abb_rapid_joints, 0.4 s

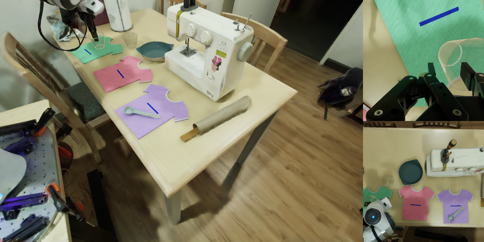R joints 50 44 4 -92 13 151 49, 431 622 92, 3 30 -95, 9 95 30, 40. Camera 351 -428 552, 32 53 -78, 86 -50 1
MoveAbsJ [50.0,44.2,4.4,-92.3,12.8,151.2,48.7], vmax, fine, tool0;
g_MoveTo 39.9;

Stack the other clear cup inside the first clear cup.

MoveAbsJ [50.1,48.4,4.6,-88.6,12.7,152.1,48.3], vmax, fine, tool0;
g_MoveTo 39.7;
